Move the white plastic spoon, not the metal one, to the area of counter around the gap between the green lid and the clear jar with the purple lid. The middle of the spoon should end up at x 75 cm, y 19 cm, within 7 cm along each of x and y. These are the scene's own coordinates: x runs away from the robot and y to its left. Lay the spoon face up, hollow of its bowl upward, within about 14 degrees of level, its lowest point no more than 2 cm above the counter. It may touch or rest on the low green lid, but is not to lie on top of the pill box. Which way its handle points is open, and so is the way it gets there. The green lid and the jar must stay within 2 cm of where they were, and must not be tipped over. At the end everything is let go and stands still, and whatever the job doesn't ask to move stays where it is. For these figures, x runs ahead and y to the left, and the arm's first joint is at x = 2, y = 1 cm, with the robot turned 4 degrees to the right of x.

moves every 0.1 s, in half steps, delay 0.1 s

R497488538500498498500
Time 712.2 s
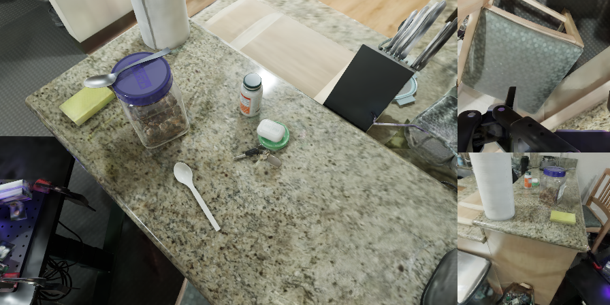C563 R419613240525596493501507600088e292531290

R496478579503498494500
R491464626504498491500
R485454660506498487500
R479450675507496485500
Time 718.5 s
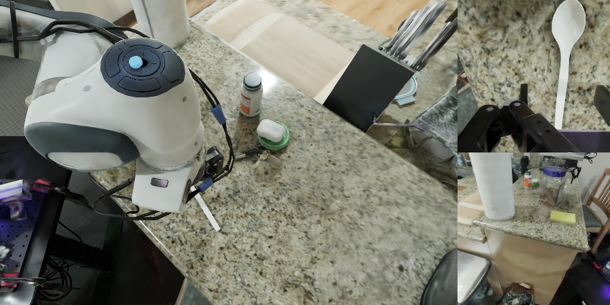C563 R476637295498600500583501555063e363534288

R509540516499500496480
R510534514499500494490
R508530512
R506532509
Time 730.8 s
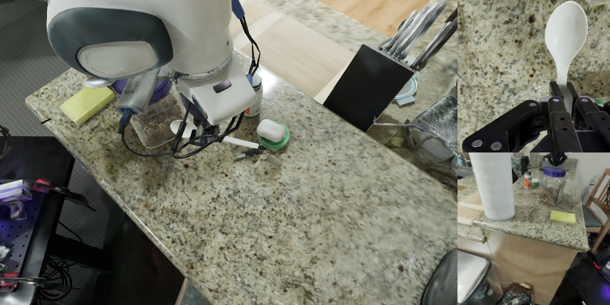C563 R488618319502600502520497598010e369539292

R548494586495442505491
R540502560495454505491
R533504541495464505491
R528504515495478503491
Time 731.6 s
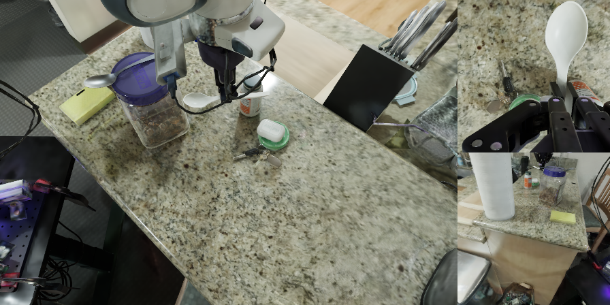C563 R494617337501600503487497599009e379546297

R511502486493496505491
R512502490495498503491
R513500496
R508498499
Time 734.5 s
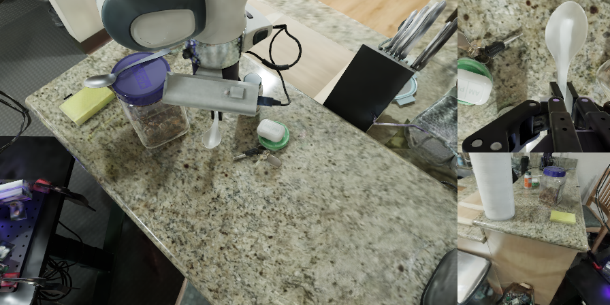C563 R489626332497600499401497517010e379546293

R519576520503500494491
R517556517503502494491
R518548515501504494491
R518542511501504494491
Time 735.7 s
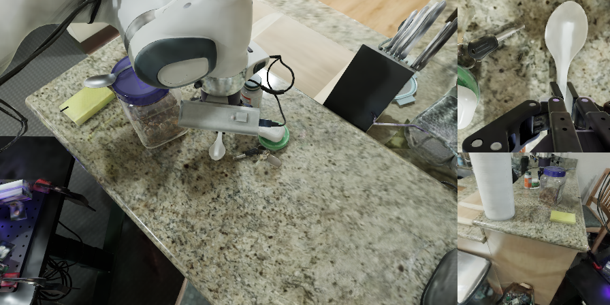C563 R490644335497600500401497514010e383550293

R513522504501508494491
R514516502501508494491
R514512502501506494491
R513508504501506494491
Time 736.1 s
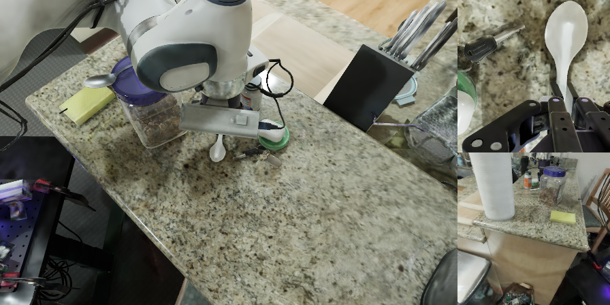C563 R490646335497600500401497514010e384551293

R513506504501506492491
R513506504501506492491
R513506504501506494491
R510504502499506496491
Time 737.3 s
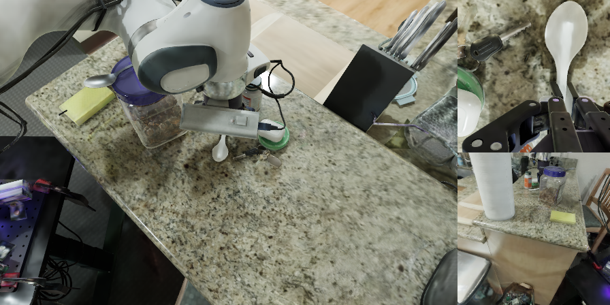C563 R492647336499600500401499517014e384551293

R500500500500500500514
R500500500500500500505
hold
hold
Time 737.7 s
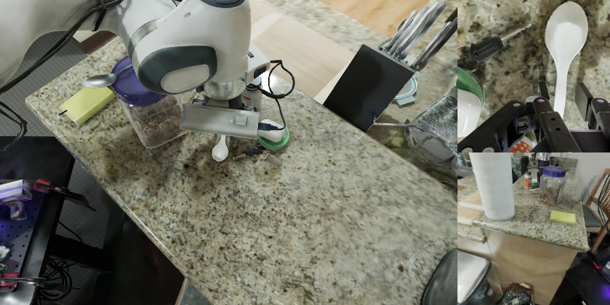C563 R492647336500600500401499517032e384551293

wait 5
R500476500
R500452500
R500406498
R499366496
R494338497
R490324500503498505500
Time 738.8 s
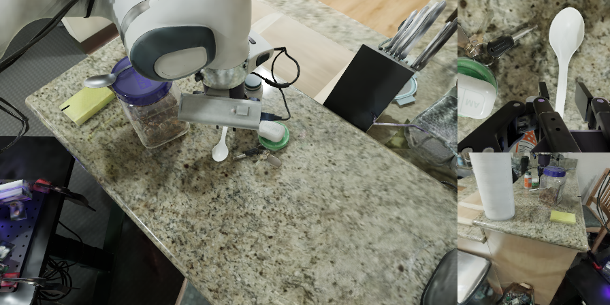C563 R494637335502600499402502518032e382549294

R487372506505498507500
R486426508507496507500
R486474510506494509500
R488498508508494510500
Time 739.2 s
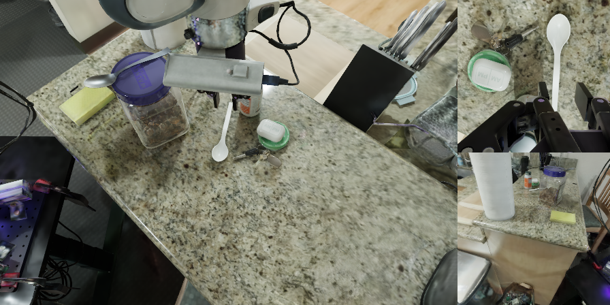C563 R494618334504600497402505519032e378545295

R488502508508494510500
R488498508506494509500
R493496505505494507500
R499494504505496505500
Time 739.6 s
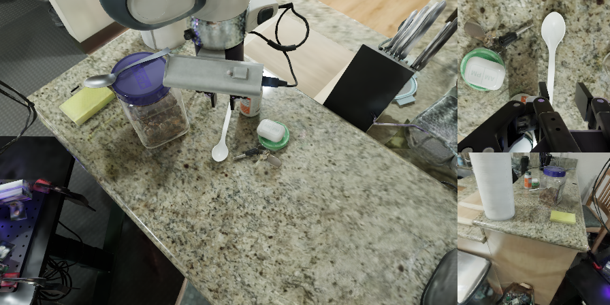C563 R493618335502600498402502518032e378546295

R502496502
hold
hold
hold
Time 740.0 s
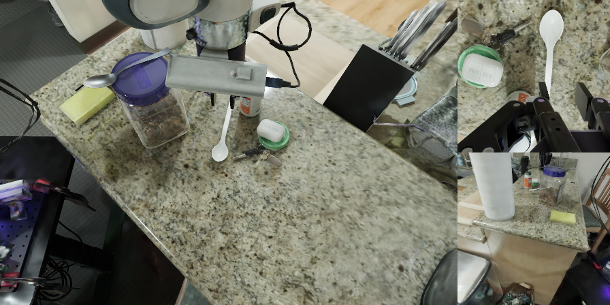C563 R493618335500600501401499517032e379546295

hold
hold
hold
hold
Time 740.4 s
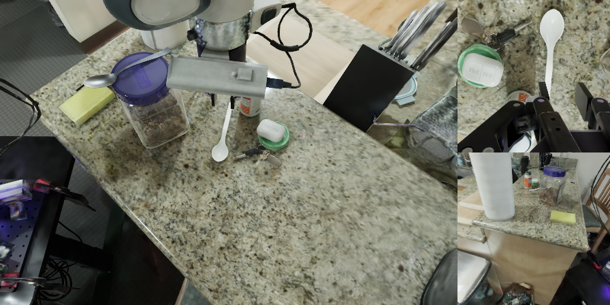C563 R493618335499600501401499516032e380547295

hold
hold
hold
hold
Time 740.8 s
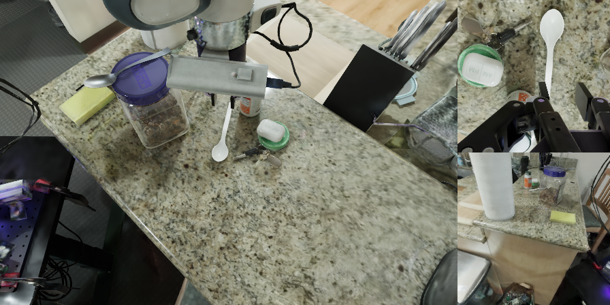C563 R493618335499600501401499516032e380547295

hold
hold
hold
hold
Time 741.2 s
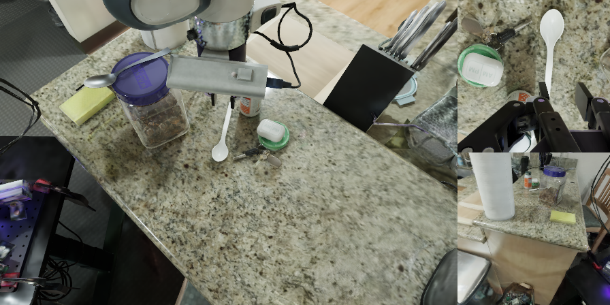C563 R493618335499600501401499516032e380547295

hold
hold
hold
hold
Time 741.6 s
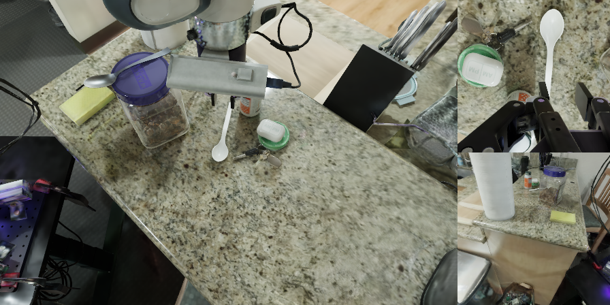C563 R493618335499600501401499516032e380547295

done
